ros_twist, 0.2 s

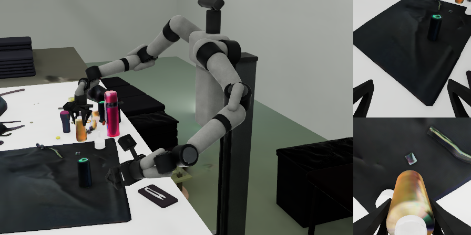R 560 -297 146, 11 14 -98, 76 -64 0, 44. L 518 393 219, 45 -78 -43, -87 -50 0, 89. Base. Camera 730 1531 824, -31 -89 -34, -94 33 0

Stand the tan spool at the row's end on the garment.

right_twist: {linear: {x: 0.052, y: 0.238, z: -0.007}, angular: {x: 0.00, y: -0.05, z: 0.23}}
right_gripper: {position: 0.029}
left_twist: {linear: {x: 0.000, y: 0.000, z: 0.000}, angular: {x: 0.00, y: 0.00, z: 0.00}}
left_gripper: {position: 0.090}
cmd_vel: {linear: {x: 0.000, y: 0.000}, angular: {z: 0.00}}
